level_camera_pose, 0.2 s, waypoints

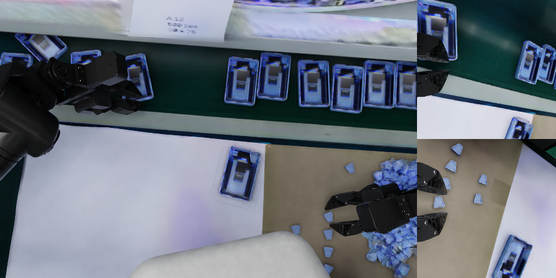R 267 915 -9, -48 87 -13, -25 1 97, 28. L -157 900 247, 52 85 10, 18 0 -98, 11. Camera 953, 0 98 17, 100 0 0
R567729248452587487475501597028 L461725312552585510518500402011

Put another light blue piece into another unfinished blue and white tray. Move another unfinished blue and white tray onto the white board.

R567729248452587487474500597029 L460726312552585509518499402012
